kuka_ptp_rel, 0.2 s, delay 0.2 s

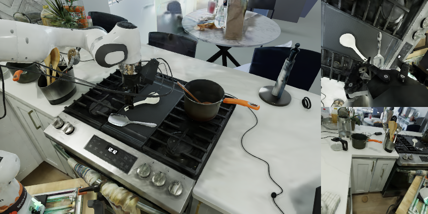R joints -13 6 -52 -107 7 111 -141, 512 271 184, 0 0 -100, -29 -96 0, 88. Camera 521 -475 820, 11 73 -67, 99 -14 0

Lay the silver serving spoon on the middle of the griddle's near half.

PTP_REL {A1 0.03, A2 0.01, A3 -0.03, A4 0.05, A5 -0.01, A6 -0.10, A7 0.00}
GRIP(88.8)
